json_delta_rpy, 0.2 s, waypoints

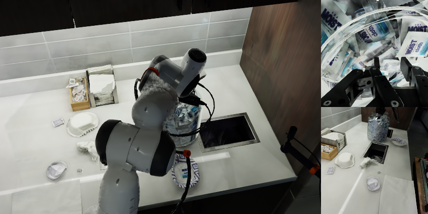R 597 -282 210, 25 17 -95, 27 94 23, 38. Camera -359 -95 1322, 63 -8 -77, -13 -99 0

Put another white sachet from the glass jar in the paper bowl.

{"arm": {"position": {"x": 2.8, "y": 0.9, "z": -3.2}, "rotation": {"roll": 0.9, "pitch": -0.5, "yaw": -0.1}}}
